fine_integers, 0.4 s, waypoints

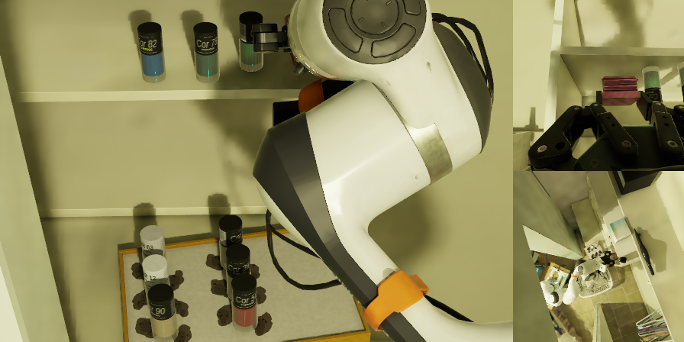R 691 -495 1064, 65 -53 -54, 63 77 1, 49. Camera 169 65 1504, 57 -52 -63, -68 -74 -1
69082,-49534,106408,7312,20364,-3930,4868

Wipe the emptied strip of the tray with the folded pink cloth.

70734,-50544,103783,7183,20382,-4027,944
